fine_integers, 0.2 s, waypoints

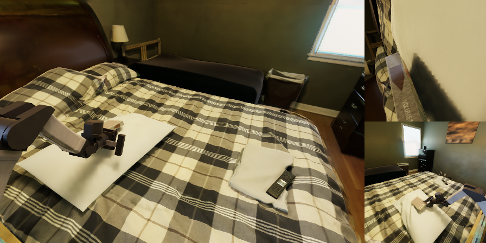R 541 227 186, 80 42 -43, -46 -4 -89, 42. Camera 91 -438 728, 75 38 -54, 48 -88 5
54087,22742,18587,-16663,12210,-5788,4245

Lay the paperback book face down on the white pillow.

54438,22300,19928,-17227,12984,-4842,6103
